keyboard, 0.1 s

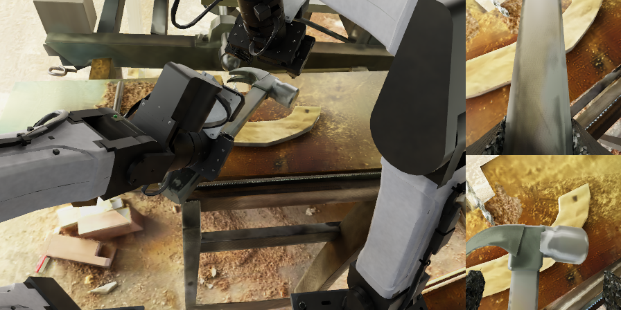R 80 377 459, 24 91 34, 88 -5 -47, 84. L -15 444 335, 34 72 61, 84 6 -54, 38. Camera 569, 3 82 57, 100 -3 0

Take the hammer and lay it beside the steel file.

R> d15 r3 s5 q2 L> f1 x38
